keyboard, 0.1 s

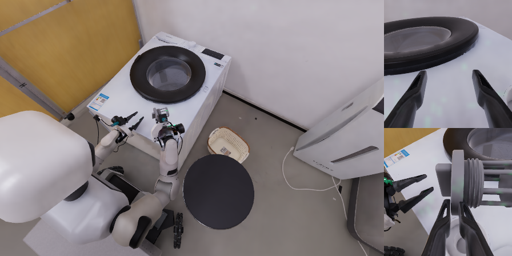R -130 642 366, -42 30 86, 91 13 40, 9. L -256 750 447, 64 -4 77, 77 6 -64, 41. Camera 1298, 2 89 45, 100 -2 0

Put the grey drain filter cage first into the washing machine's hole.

R> x9 L> d21 r27 s19 i4 e9 l2
